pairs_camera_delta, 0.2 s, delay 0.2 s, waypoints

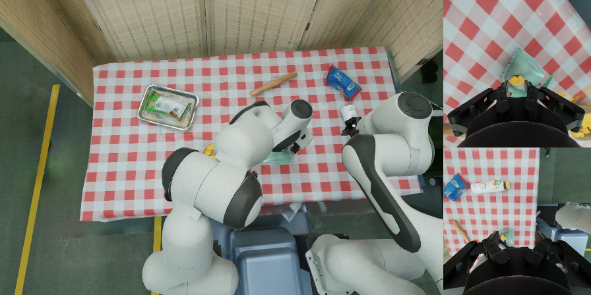R 398 2 909, -1 27 96, 6 96 -27, 85. L 237 -21 1170, -1 29 96, -70 68 -21, 39. Camera 1175, 0 -29 -96

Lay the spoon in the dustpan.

L: position x=-60 y=+27 z=-50 rotation rx=+0.0 ry=-0.9 rz=-4.4
